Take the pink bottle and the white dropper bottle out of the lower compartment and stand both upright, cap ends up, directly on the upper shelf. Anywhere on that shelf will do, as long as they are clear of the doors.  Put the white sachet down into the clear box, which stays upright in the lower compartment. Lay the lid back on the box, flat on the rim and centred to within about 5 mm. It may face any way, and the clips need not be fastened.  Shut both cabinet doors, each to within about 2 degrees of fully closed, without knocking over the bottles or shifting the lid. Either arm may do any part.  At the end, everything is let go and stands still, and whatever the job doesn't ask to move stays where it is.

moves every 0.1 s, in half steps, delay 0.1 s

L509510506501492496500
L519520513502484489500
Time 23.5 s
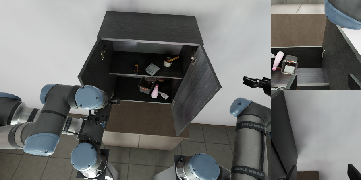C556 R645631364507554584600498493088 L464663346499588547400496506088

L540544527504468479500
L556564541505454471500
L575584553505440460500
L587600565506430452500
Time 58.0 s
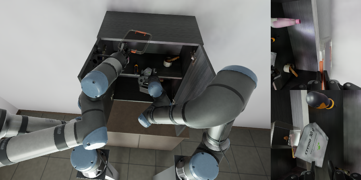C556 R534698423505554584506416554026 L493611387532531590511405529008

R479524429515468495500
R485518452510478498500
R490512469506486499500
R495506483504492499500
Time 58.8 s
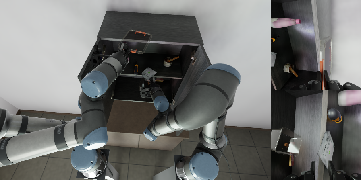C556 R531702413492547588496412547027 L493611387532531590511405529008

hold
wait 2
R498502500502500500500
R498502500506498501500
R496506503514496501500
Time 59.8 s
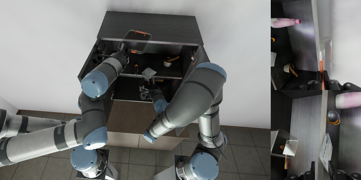C556 R530703413489539591496408539027 L493611387532531590511405529008

R491514506550490507500
R491514508550492507500
R492512510550492509500
R492510522544494508500
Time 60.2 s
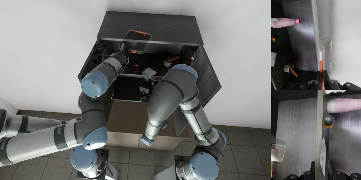C556 R529704414485520597497402520027 L493611387532531590511405529008

R490508536540494507500
R492506546527496505500
R492504554519498503500
R494502544510500500473
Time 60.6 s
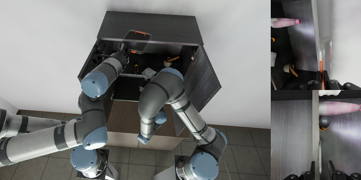C556 R527705418482503598500400503027 L493611387532531590511405529008

R496500531504500501473
R497500519502500500473
R500500510
R499500506500500500489
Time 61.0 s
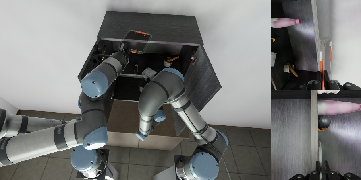C556 R527706422481500598500400500007 L493611387532531590511405529008

hold
hold
hold
hold
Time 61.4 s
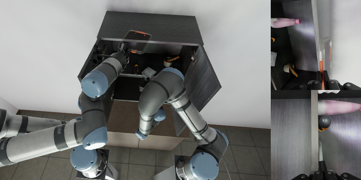C556 R527706422481500598500400500002 L493611387532531590511405529008

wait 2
R500490478
R498480458
R493476408
R490474366
R486484342497500494498
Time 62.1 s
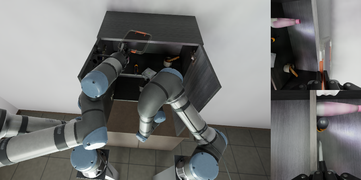C556 R526704418481500598500400500002 L493611387532531590511405529008

R486492332494500489498
R489514364486498478498
R494530397480498467498
R497560460471498454498
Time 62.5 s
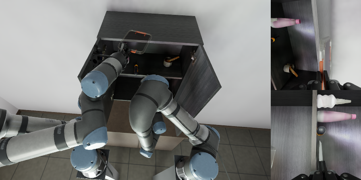C556 R524704399481504598496400503002 L493611387532531590511405529008

R500584512468500445498
R506608576464504435498
R511626626462508428498
R514634664462508424498
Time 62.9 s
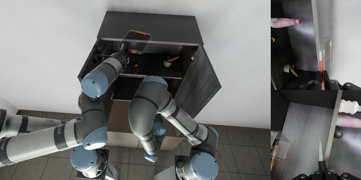C556 R524713398484520597474405516002 L493611387532531590511405529008

R516636690462508424498
R516636702462506424498
R518636708462504426498
R515642707458498428498
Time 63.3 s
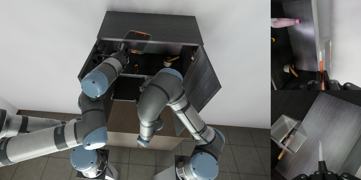C556 R525730420497538592447421531002 L493611387532531590511405529008

R514650703453492429498
R506664680446480439498
R500676658437470446498
R495672617438464459498
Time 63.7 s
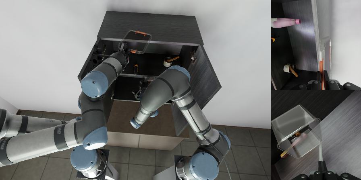C556 R526748444508554584426447541002 L493611387532531590511405529008

R491662583438462471498
R491630552454470482498
R494602534468478490498
R497568519481486495498
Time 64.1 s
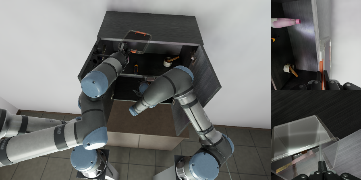C556 R525767456506572569414469540002 L493611387532531590511405529008

R498542511489492498498
R499524504494496499498
R500512502
R500506500
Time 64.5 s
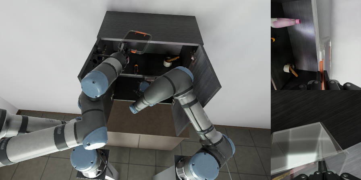C556 R524773458504576565412472538002 L493611387532531590511405529008

hold
hold
R500502500500500500516
R500500500500500500516
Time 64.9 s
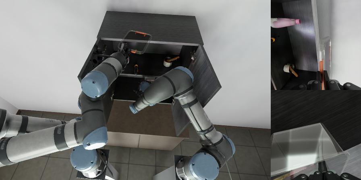C556 R524774458504577564412473538002 L493611387532531590511405529008

R500500500502500500516
R500498500502500500516
hold
hold
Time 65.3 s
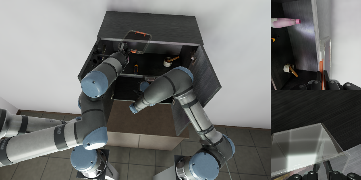C556 R524774458504576564412473538018 L493611387532531590511405529008

hold
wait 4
R500482490500502502500
R502462479502504502500
R508422456514510508500
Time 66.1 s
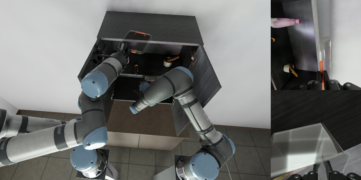C556 R525774457504576565412473538018 L493611387532531590511405529008

R514382434523518512500
R523354402530526521500
R530336377534532528500
R537326359531536535500
